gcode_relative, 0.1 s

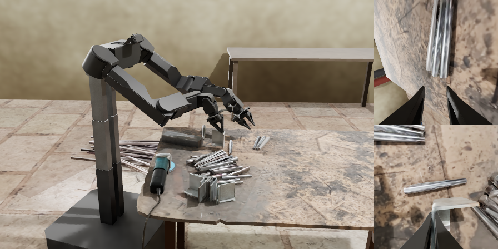R 521 64 98, 45 1 -89, 4 -100 1, 4. L 645 221 82, 69 -1 -72, -72 -1 -69, 30. Camera 969 -1739 804, -31 89 -34, 94 33 0

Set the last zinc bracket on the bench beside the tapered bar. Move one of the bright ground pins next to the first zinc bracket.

T1 G91 G1 X-0.8 Y-1.0 Z-6.8 A0.0 B0.3 C-0.3 S0.0
T2 G91 G1 X0.0 Y0.4 Z0.2 A0.1 B0.1 C0.0 S31.9
